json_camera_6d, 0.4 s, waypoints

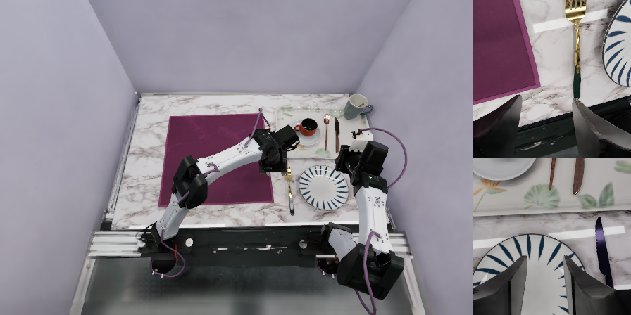R 404 8 903, 5 -43 90, 100 5 -3, 36. L 148 55 911, 27 25 93, 96 -3 -27, 50. Camera 947, 0 -49 -87
{"right": {"position": [0.404, 0.008, 0.903], "rotation": [0.034, -0.900, -0.435, 0.998, 0.052, -0.029], "gripper": 0.036}, "left": {"position": [0.148, 0.055, 0.911], "rotation": [0.037, -0.968, 0.248, 0.963, -0.032, -0.269], "gripper": 0.050}}

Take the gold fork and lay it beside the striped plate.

{"right": {"position": [0.403, 0.008, 0.903], "rotation": [0.034, -0.902, -0.431, 0.999, 0.049, -0.024], "gripper": 0.036}, "left": {"position": [0.149, 0.056, 0.913], "rotation": [0.034, -0.969, 0.246, 0.962, -0.035, -0.272], "gripper": 0.050}}
